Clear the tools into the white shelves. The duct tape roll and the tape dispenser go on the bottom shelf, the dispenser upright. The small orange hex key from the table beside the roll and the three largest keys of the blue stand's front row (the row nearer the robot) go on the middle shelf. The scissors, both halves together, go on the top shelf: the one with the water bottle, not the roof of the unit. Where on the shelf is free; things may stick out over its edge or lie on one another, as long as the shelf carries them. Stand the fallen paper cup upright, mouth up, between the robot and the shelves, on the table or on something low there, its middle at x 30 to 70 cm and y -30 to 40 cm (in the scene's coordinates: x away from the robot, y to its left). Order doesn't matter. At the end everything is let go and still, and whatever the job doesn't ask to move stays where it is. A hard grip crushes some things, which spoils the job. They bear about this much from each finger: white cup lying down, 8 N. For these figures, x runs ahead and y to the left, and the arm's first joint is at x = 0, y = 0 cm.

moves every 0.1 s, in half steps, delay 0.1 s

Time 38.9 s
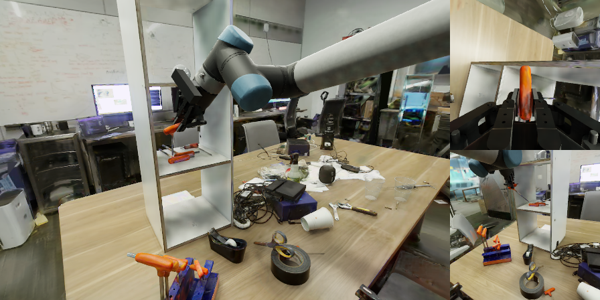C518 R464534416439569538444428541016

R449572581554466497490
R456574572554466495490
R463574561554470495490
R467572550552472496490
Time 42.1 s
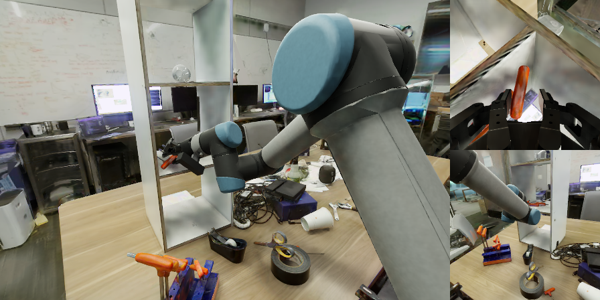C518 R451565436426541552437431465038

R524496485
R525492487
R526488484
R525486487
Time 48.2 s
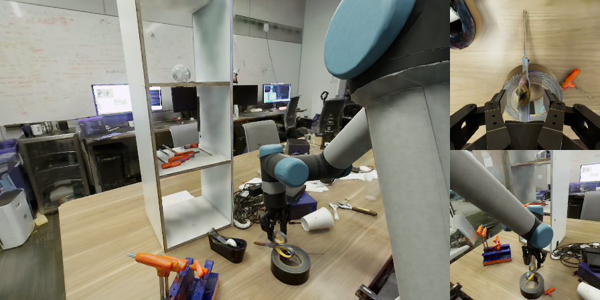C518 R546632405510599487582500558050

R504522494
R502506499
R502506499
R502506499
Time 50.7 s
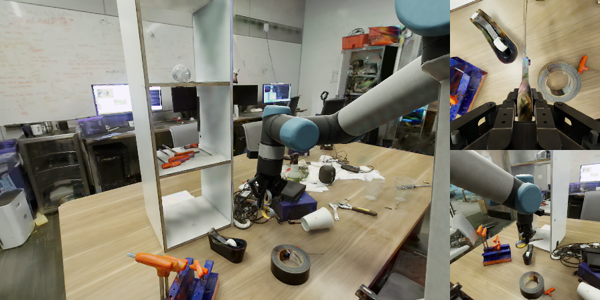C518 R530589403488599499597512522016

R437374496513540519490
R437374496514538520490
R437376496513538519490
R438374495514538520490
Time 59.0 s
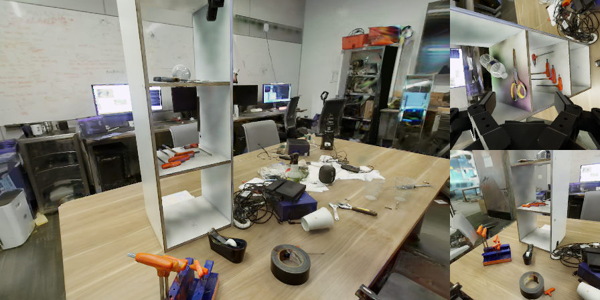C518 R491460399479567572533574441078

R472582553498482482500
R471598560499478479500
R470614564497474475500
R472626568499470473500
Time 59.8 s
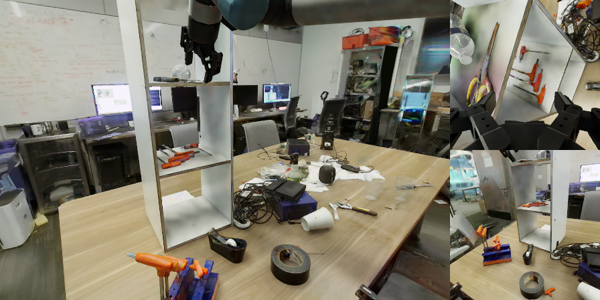C518 R482500421477574563571557459078

R493678562500458470500
R501684555498454471500
R507686549498454471500
R514688539499452473500
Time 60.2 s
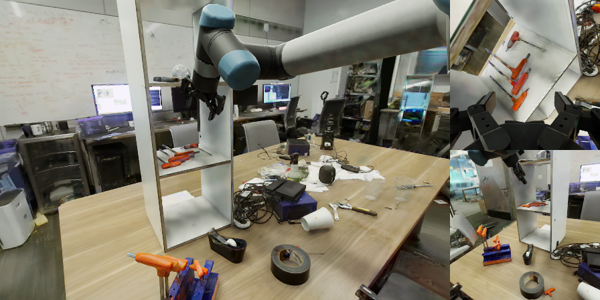C518 R481532430474579556589542481078

R520688531501452474500
R527688520502450476500
R532684512502450476500
R537678501503450478500
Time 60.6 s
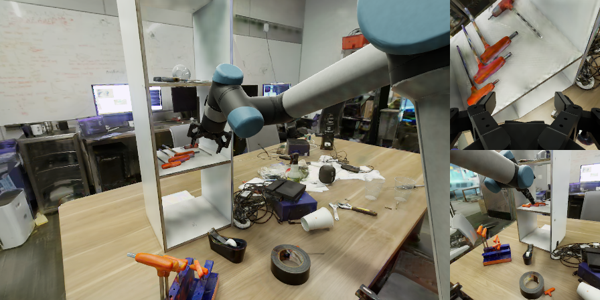C518 R485564435471582549595528510078

R540670492503450480500
R543662482504452482500
R544652473505454483500
R543640467505456485500
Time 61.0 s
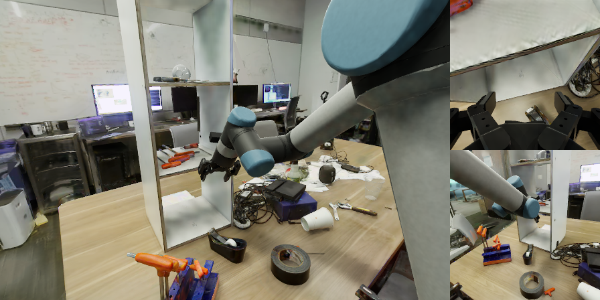C518 R493592432467585542590516540078

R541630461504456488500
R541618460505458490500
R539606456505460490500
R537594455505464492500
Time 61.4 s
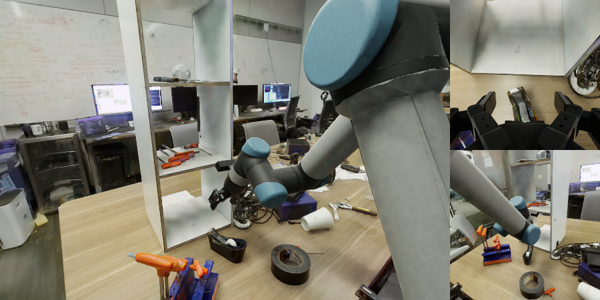C518 R500613425462586536577508563078

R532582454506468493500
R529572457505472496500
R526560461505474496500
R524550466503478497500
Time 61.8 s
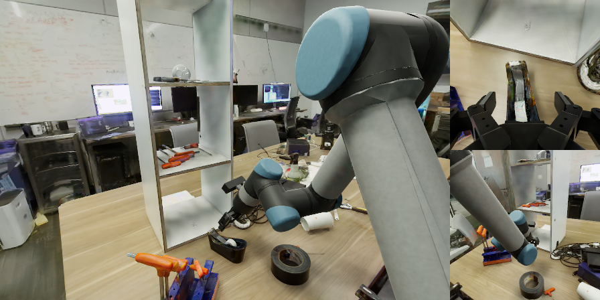C518 R505626417459586531564503577078

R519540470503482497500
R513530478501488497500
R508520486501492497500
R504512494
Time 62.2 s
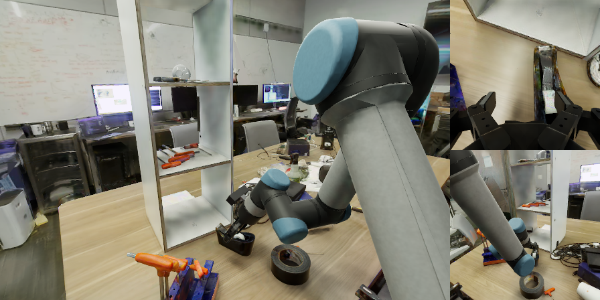C518 R507630413458586529557500582078

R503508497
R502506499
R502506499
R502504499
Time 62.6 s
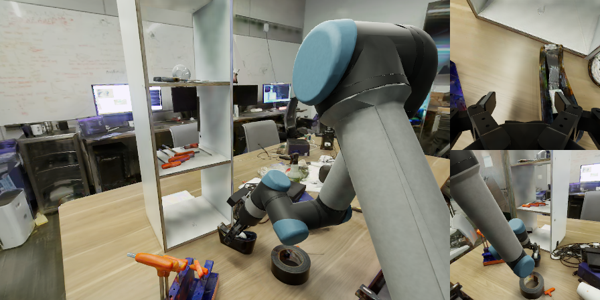C518 R507631413458586529557500582078

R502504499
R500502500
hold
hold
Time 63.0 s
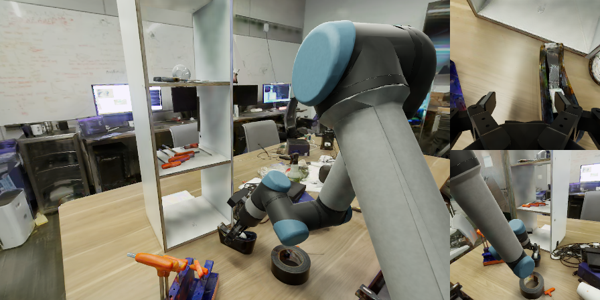C518 R508631413458586529557500582078

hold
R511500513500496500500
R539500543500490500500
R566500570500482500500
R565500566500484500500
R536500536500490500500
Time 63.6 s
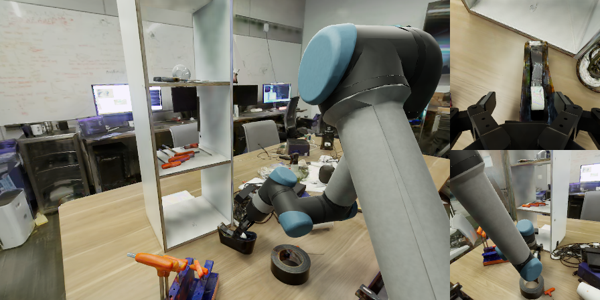C518 R517631422455586525549500587078

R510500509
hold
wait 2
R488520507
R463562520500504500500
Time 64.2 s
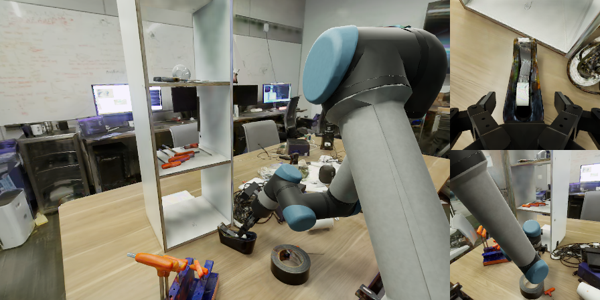C518 R518632424455586525548500588078

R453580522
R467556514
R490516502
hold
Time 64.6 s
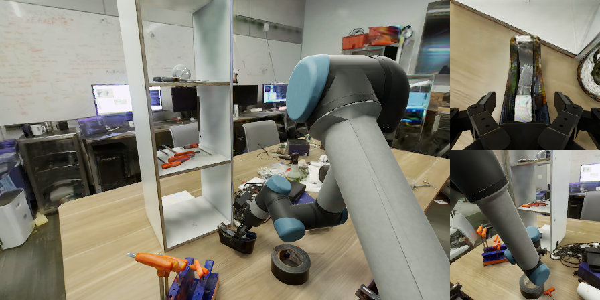C518 R512642426456586525550500587078

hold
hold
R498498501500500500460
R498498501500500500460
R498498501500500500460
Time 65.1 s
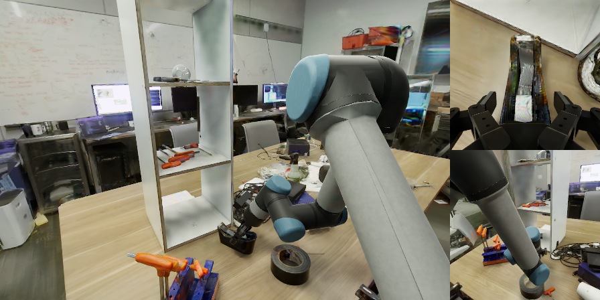C518 R512642426456586525550500587061

R500498500500500500460
R501498502500500500460
R501498502501500502460
R501496502503500501460
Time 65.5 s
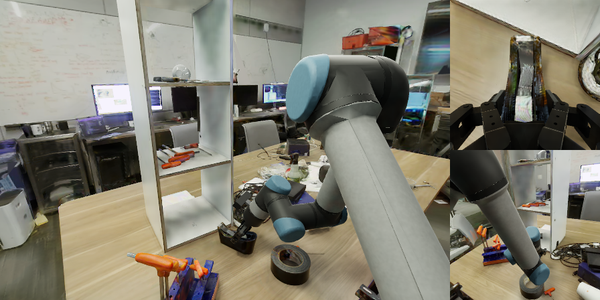C518 R512642426456586525550501587052

hold
R500486500
R500470500500502500490
R500444500500512500490
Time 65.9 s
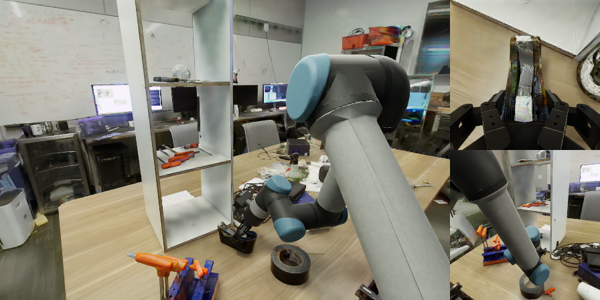C518 R512640426455586526550500587052

R500428500500522500490
R500446500500518500490
R500474500500506500490
hold
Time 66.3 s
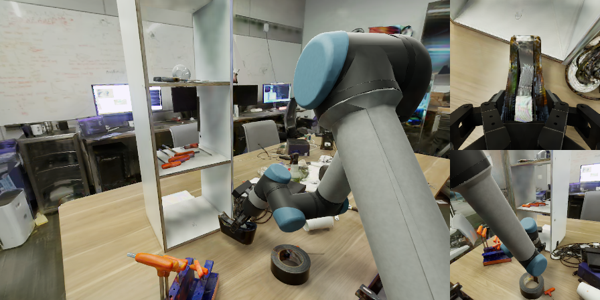C518 R512631426458586530558500581052

hold
hold
hold
R488500509500502500490
R461504527499508498490
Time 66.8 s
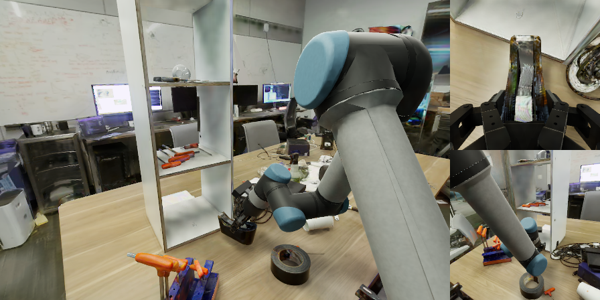C518 R512631427458586529558500582052

R418510549497514497490
R377516564497520497490
R341518565497524497490
R320518555499528498490
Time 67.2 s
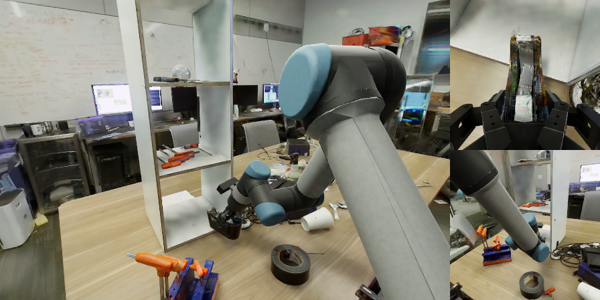C518 R492632437463587533566500575052

R312516539500528500490
R322514520503526503490
R353510505501520504490
R403510497501514502490
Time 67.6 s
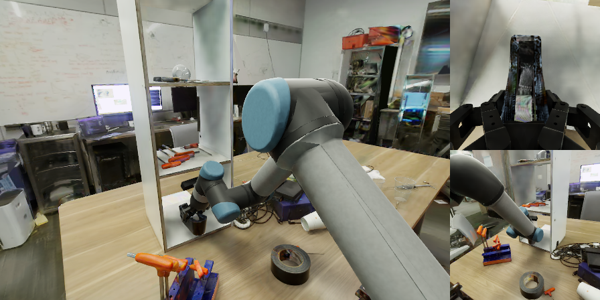C518 R460632443468586540578500563052

R458510496
R490512497
R501512497
R501510497
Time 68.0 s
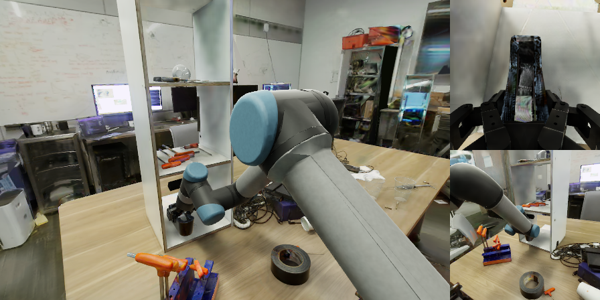C518 R455632443468586541580500561052

R501510497
R499508498
R499506498
hold
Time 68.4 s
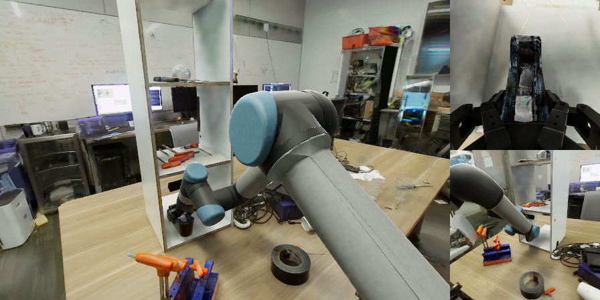C518 R455634442469586541580500561052

hold
hold
R500508500
R500524500
R500530500
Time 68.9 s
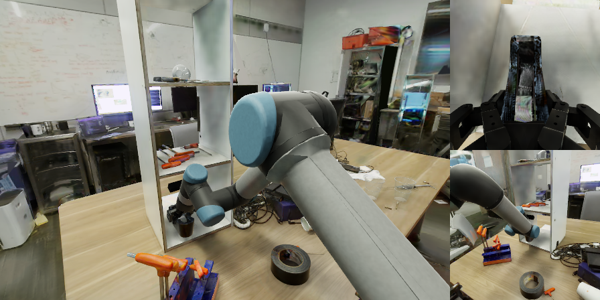C518 R455635442469586541580500561052

R500520500
R498504501
R499498503
hold
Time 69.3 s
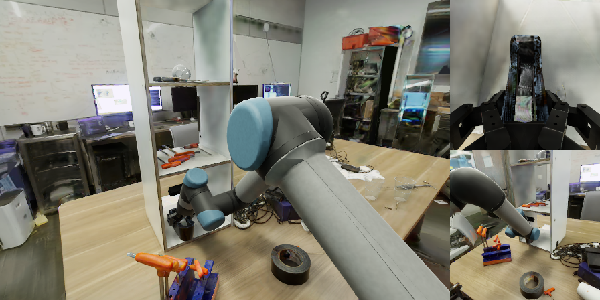C518 R455638442469586540580500561052

hold
R500498500500500500522
R501498502500500500522
R501498502500500500522
R500498500500500500516
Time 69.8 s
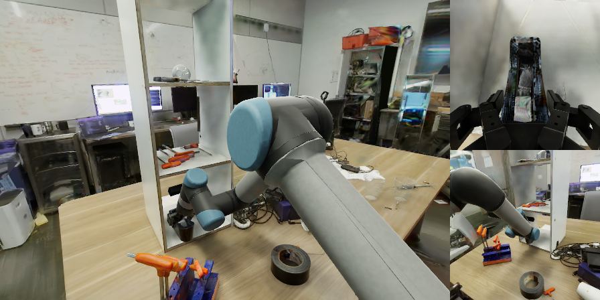C518 R455638442469586541580500561070

hold
hold
R510488488
R520476473
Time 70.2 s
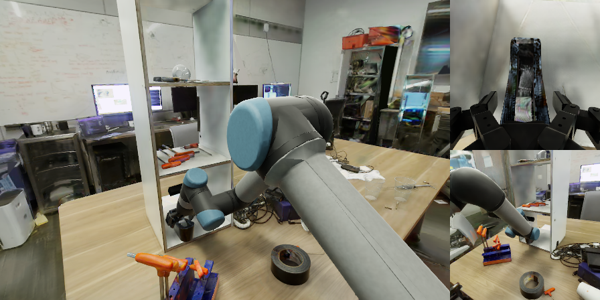C518 R455638442469586540580500561074

R546454456
R566438446
R578428440503500501482
R577426438503500501482
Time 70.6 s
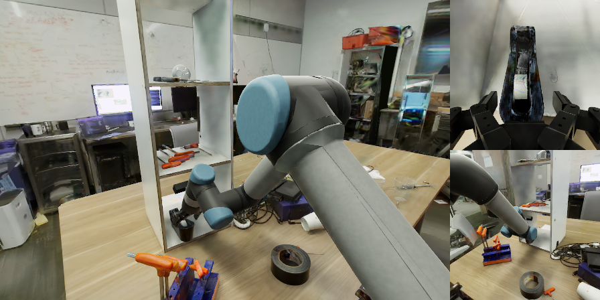C518 R465629433469586540580500561073

R577426438501500502483
R580426439
R580428439
R578428440
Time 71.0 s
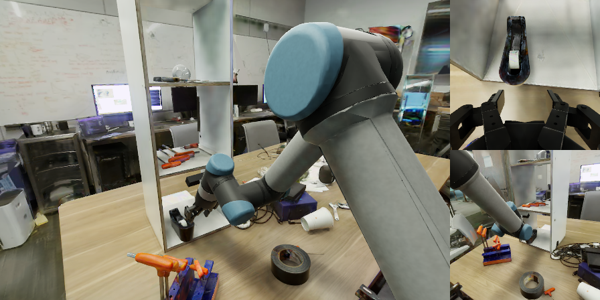C518 R479616421469586540580501561056

R549452461
R522476484
hold
hold
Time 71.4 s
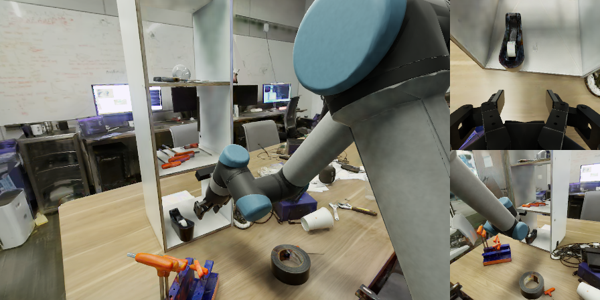C518 R485610416468586541580501561056

hold
R511504500499498498500
R537518501499496496500
R573536501498490494500
R609552496495486493500
R636562488495482493500
